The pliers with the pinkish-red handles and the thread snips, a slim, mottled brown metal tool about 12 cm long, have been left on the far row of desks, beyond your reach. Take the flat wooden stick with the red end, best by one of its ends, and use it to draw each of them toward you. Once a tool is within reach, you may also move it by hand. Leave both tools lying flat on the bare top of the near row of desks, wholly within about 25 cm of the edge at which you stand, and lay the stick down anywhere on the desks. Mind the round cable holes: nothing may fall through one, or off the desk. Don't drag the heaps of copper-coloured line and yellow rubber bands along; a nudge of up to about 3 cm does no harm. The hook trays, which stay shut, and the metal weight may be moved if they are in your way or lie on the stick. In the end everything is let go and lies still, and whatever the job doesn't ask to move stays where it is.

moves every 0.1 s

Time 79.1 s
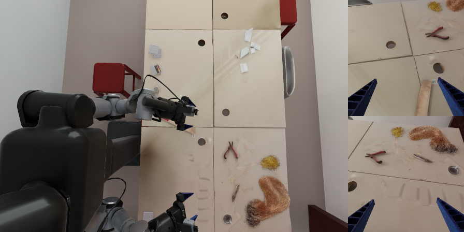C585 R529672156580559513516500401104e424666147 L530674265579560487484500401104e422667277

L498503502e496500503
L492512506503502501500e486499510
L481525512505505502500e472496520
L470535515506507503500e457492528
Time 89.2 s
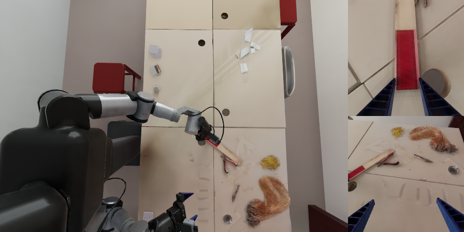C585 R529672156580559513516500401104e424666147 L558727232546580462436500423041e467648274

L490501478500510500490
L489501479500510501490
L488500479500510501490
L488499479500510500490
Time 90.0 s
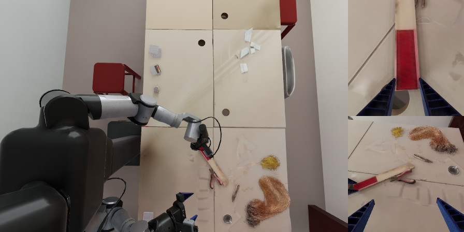C585 R529672156580559513516500401104e424666147 L548726215532580450416500446041e468647270

L484501485501510500490
L482501484500511501490
L482501485500510501490
L482500485500510500490
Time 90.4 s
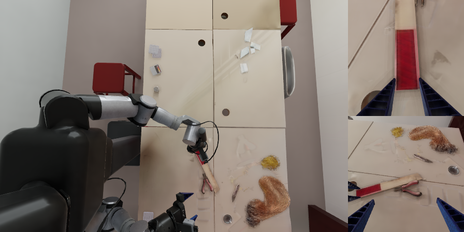C585 R529672156580559513516500401104e424666147 L541727208524581446409500459041e468647270

L480500484500510500490
L479501486500510501490e502498505
L479501487500511501490e503496507
L482501492502511499490
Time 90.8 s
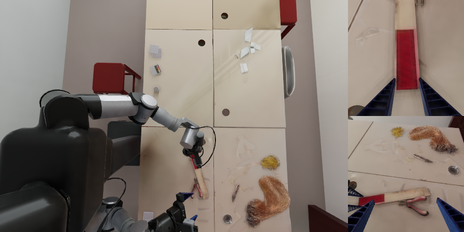C585 R529672156580559513516500401104e424666147 L533727202515581443404500474041e468647271

L479500490501510500490
L478500490500510500490
L477501492500510500490
L476501493501509500490e500499509
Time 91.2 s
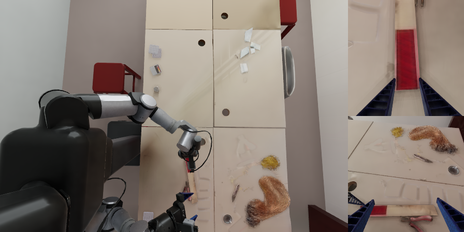C585 R529672156580559513516500401104e424666147 L524726197507581441401500488041e466649272

L472501495501507501490e498500515
L469501496501506500490
L465501496500504500490
L462502497
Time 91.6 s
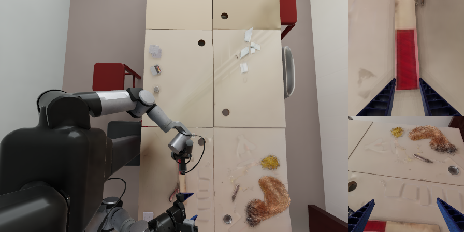C585 R529672156580559513516500401104e424666147 L511727195503581442400500494041e463650278

L474501498
L477500498
L475500499
L475502499
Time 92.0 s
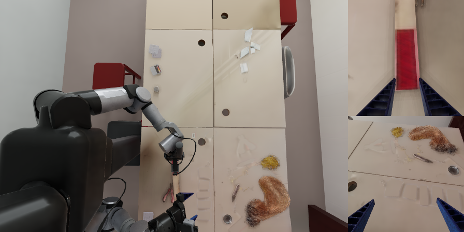C585 R529672156580559513516500401104e424666147 L501727194503581441400500495041e459653283

L481501499
L498499502
L509499503
L519496497500494500490
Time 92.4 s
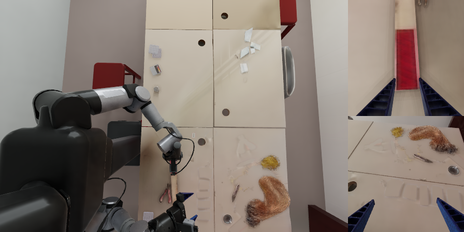C585 R529672156580559513516500401104e424666147 L501726194504581442400500494041e458654283

L520493491500489500490
L516493489499490500490
L520489491499487500490
L526485492499483500490
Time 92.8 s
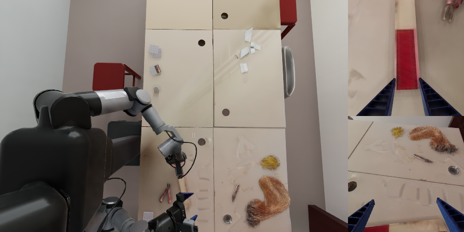C585 R529672156580559513516500401104e424666147 L509723190514581443403499475041e459654279

L516488494499490499490
L504496497
L500500501
hold
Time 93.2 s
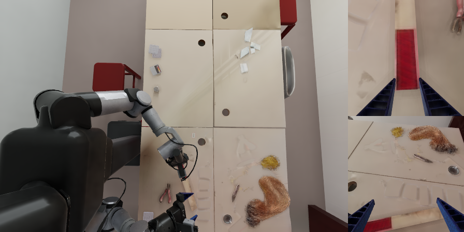C585 R529672156580559513516500401104e424666147 L512721189518580443405500470041e459654278

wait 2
L506503498500493501490
L512506495500486500490
L513506491500483500490
L513506491500483501490
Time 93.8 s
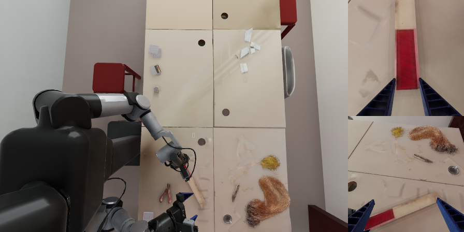C585 R529672156580559513516500401104e424666147 L517723187529580448413500451041e457656273

L513506492500484500490
L513507493500484500490e502500484
L510510494500487501490e505497487
L509512495501492500490
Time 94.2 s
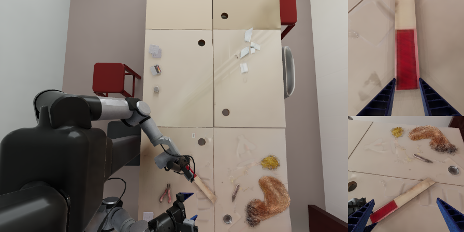C585 R529672156580559513516500401104e424666147 L522726184539581455425500434041e457657267

L504508497501496500516
L501502499501499500516
L501499500500500500513
hold
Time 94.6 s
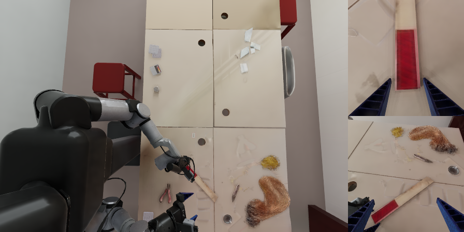C585 R529672156580559513516500401104e424666147 L522727184540581457426500432055e457657265

hold
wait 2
L501488501499500499500
L501477501498500498500
L499467512497499497500e504496528
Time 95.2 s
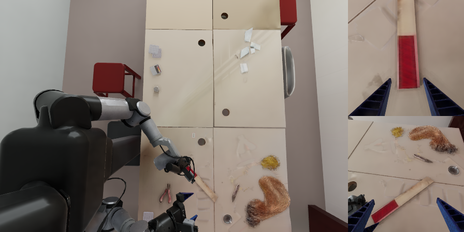C585 R529672156580559513516500401104e424666147 L522721185541579455427500432055e457657268

L498463524497498497500e502495538
L498474531498498497500
L496485530498498499500
L496493535499497500500
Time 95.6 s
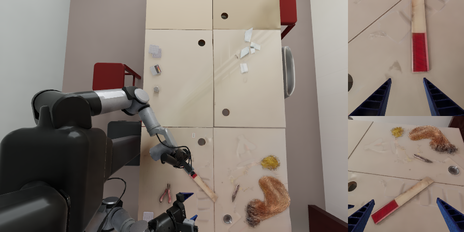C585 R529672156580559513516500401104e424666147 L522711198545577455429500430055e455655282

L498494522
L497496522499498500500
L497494529499498499500
L499494537499497499500
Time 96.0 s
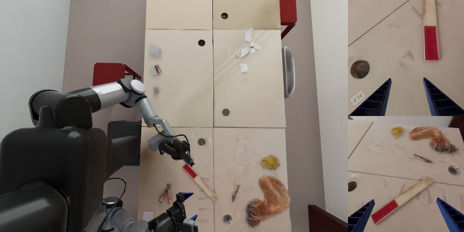C585 R529672156580559513516500401104e424666147 L522709209548576455431500427055e451654292

L498495521
L498495522500498500500
L497493529499498500500
L498493537499497499500
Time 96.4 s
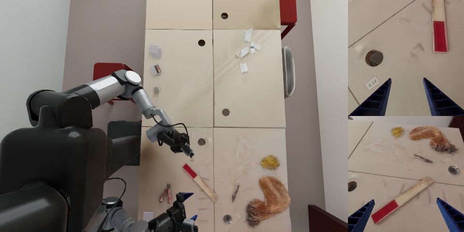C585 R529672156580559513516500401104e424666147 L521706220550575456434500425055e447651301

L498496523
L497496522500498500500
L498494529499498499500
L499493537499497499500e480490523
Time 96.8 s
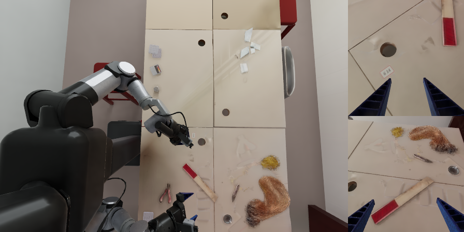C585 R529672156580559513516500401104e424666147 L521704232552574457436500423055e442648310

L497496523e486495513
L498496522500498500500
L497494529499498499500
L498493537500497499500
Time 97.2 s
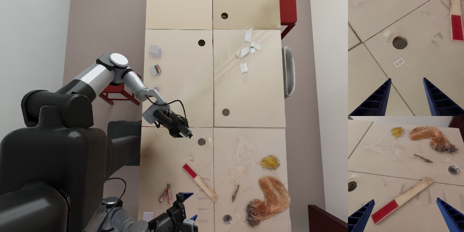C585 R529672156580559513516500401104e424666147 L520702241554573457438500422055e437644316

L498497523
L499496523499498499500
L497494530
L497494538500497500500
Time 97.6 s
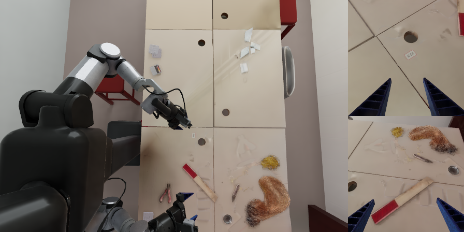C585 R529672156580559513516500401104e424666147 L520699255556572458440500420055e431636324

L499496523
L498495522500498499500
L498491529499498499500
L497490537500497499500
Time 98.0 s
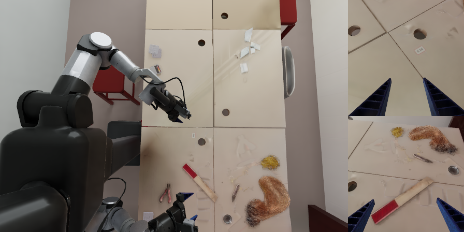C585 R529672156580559513516500401104e424666147 L519695265558570459443500418055e427628329

L499495523e490488507
L498494521e491488506
L498489526499498500500
L499488532500497499500
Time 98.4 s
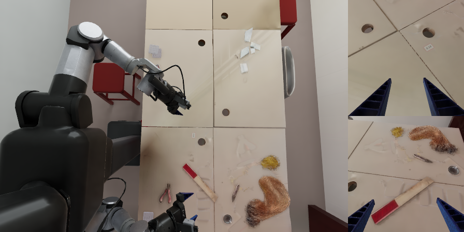C585 R529672156580559513516500401104e424666147 L519691276560569460445500417055e423620332

L498494520
L498495517500498500500
L498493516
L498494515
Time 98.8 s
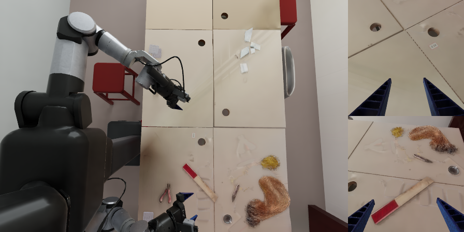C585 R529672156580559513516500401104e424666147 L519688282561569461446500416055e421612335

L499495513500499500500
L499497511
L499498509500499500500
L499498507
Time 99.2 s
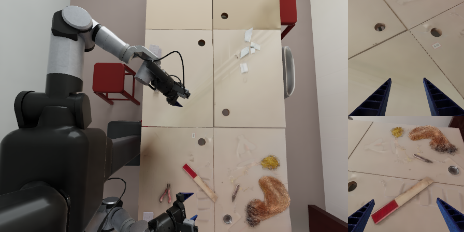C585 R529672156580559513516500401104e424666147 L519686286562568461447500415055e421608335

L499498506
L499498506500499500500
L499498507
L499499505
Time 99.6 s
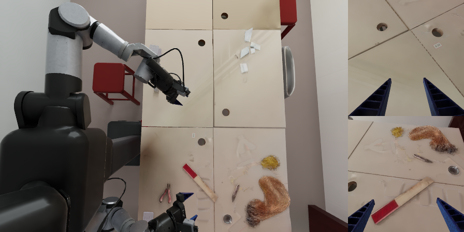C585 R529672156580559513516500401103e424666147 L518685288562568461448499415055e421605336

L500500504
L499501502
hold
hold
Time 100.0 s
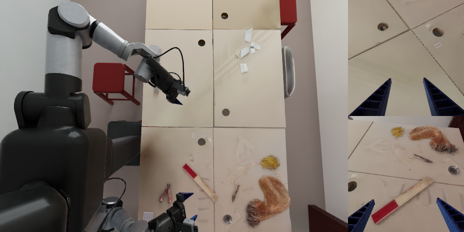C585 R529672156580559513516500401103e424666147 L518685289562568462448500415055e421604336

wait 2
R500501501e501500500
R501504505502501502500e503500501
R502509511505502504500e506499502
R503513517506502506500e508499502
R503517522507503508500e511499503
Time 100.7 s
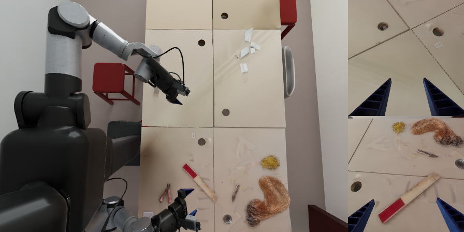C585 R529675160577562514513506401103e426666148 L518685289562568462448500415055e421604336

R502520527508503509500e512498504
R501523530508504510500e513498505
R500525532508506512500e516497506
R498526534508506513500e518496507
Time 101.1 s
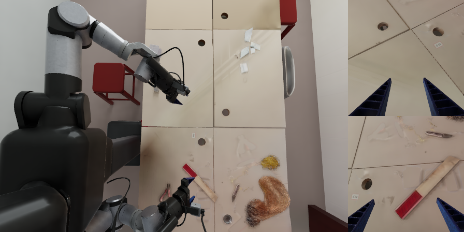C585 R530685173567572517501522402103e432665150 L518685289562568462448500415055e421604336

R497526533506507513500e518496507
R495527531504509514500e519495508
R493527531503510514500e520494508
R491527527501510513500e519494508
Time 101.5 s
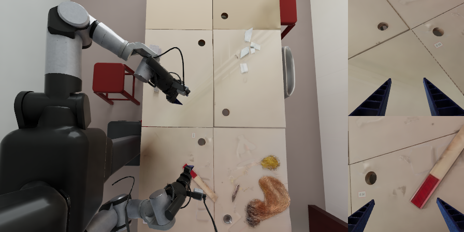C585 R528696185554583513482526405103e440663153 L518685289562568462448500415055e421604336

R490526522499511512500e518493508
R490524517497513511500e519492509
R491521513495514509500e519492509
R492519508493513507500e517491509
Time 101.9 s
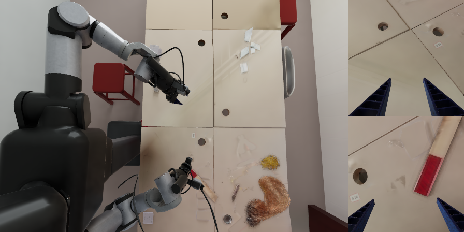C585 R524706191542591499459518411103e447660156 L518685289562568462448500415055e421604336

R492517502492513505500e516491508
R494514498491514503500e515492508
R496511494491514501500e514491508
R498508493491513500500e513492508
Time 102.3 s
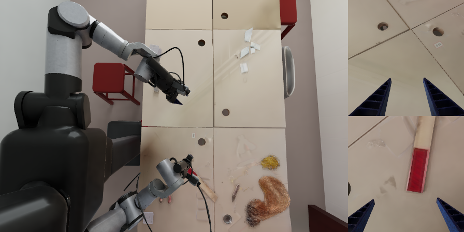C585 R522711190537591480440507420103e453656159 L518685289562568462448500415055e421604336

R499505491491512499500e511492507
R500503491492510498500e510493506
R501502490493509497500e507494504
R501500491494507497500e506495504
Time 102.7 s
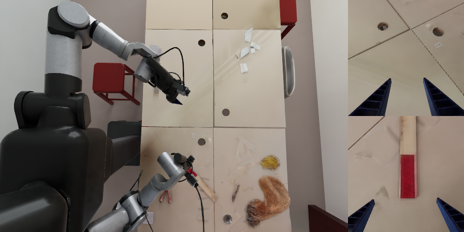C585 R522712186536587465429501430103e457654161 L518685289562568462448500415055e421604336

R501499494495505498500e504496503
R501499497497503498500e503498502
Re501499501
hold
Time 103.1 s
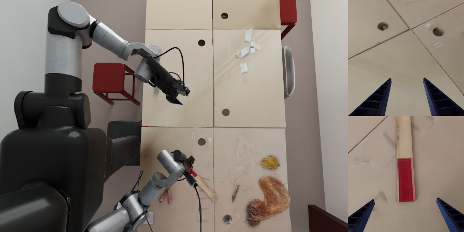C585 R522712185536585461426500433103e458653161 L518685289562568462448500415055e421604336

hold
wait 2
Re510492491
Re520484484
R503498497e521482485
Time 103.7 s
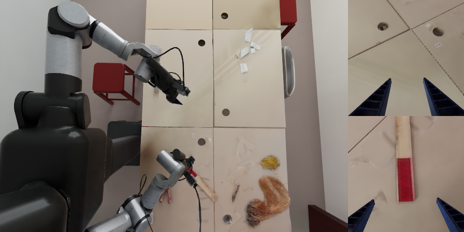C585 R522712185536585461426500433103e462650159 L518685289562568462448500415055e421604336

hold
R501500497
R499501498
R499501497
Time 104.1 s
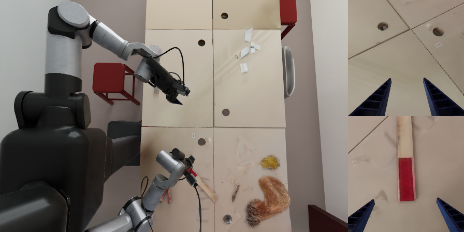C585 R522712185536585461426500432103e464648157 L518685289562568462448500415055e421604336

R500500497
hold
hold
hold
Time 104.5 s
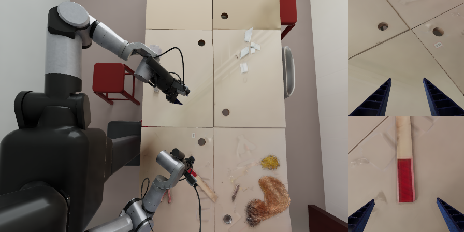C585 R522712185536585461426500433103e464648157 L518685289562568462448500415055e421604336

hold
hold
R501515501500500500460
R502530502500500500460
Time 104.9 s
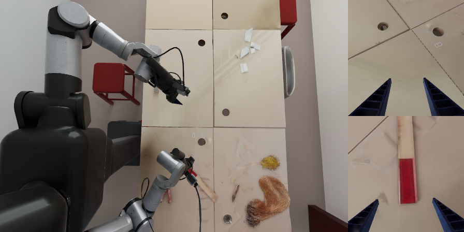C585 R523716185537584461426501432081e464648157 L518685289562568462448500415055e421604336

R499528501500500501472
R498523499500500501486e503497503
R499523500500500501493e504496503
R500517497498500500495
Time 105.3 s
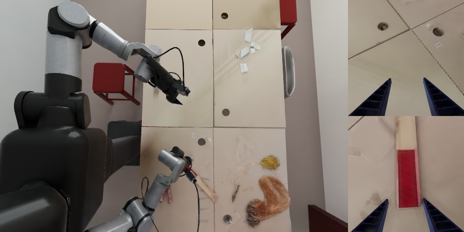C585 R523726185536585461426500433058e464648159 L518685289562568462448500415055e421604336

R499512499
R499508501
R498506499
R498503501500500501463e505495499
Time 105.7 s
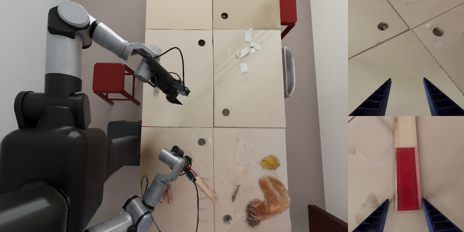C585 R523728185536585461426500433050e464648160 L518685289562568462448500415055e421604336

R498502501500500501463e505495499
R500501500500499500477
R500501499500500500480
R499501499500500500480
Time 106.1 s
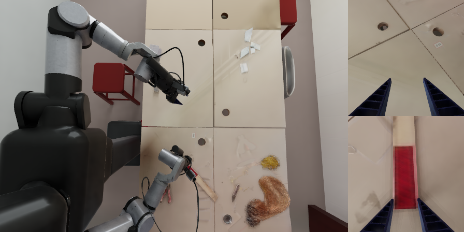C585 R523728185536585461426500432041e465647159 L518685289562568462448500415055e421604336

R499501499500500500480
R499494499
R499486499
R501471500
R502460502
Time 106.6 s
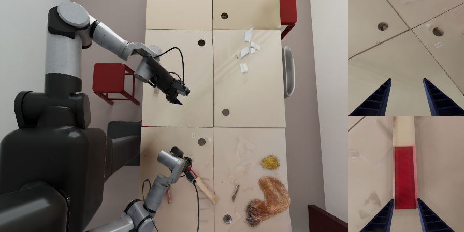C585 R522721185535585460426499433041e467645157 L518685289562568462448500415055e421604336

R503462503e516482490
R502469503e516480491
R503481499
R502493501
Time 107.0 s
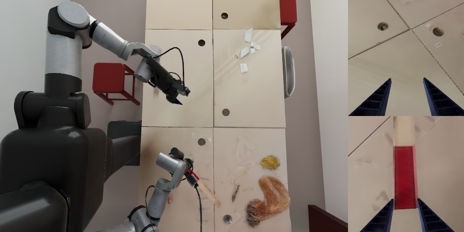C585 R522711185536585461426500432041e471640153 L518685289562568462448500415055e421604336

hold
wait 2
R504504489500496500490
R507510479500493500490
R509512470499491500490
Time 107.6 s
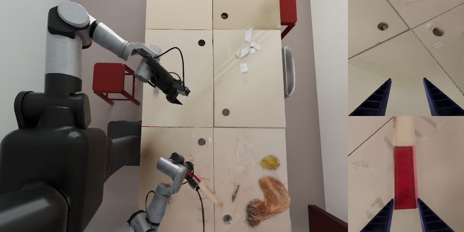C585 R525713179538585464431500427041e470640147 L518685289562568462448500415055e421604336

R510510470500489500490
R510509470500490500490e497492467
R509506470500490500490e496489467
R510501468500488500490
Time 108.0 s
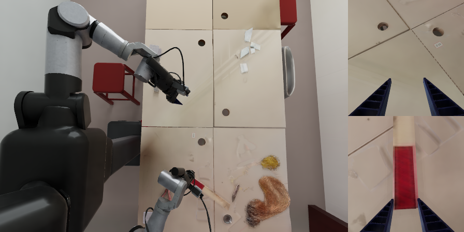C585 R529716166544585470444500417041e468637133 L518685289562568462448500415055e421604336

R510499467500489500490
R509500468500489500490
R509500468500488500490
R508500467500489500490
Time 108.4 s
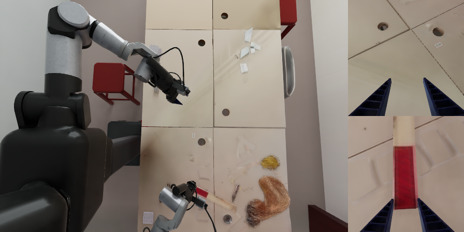C585 R533716153548585478458500409041e464631120 L518685289562568462448500415055e421604336

R508500468500489500490
R508500467500488500490
R508500467500489500490
R507500466500489500490
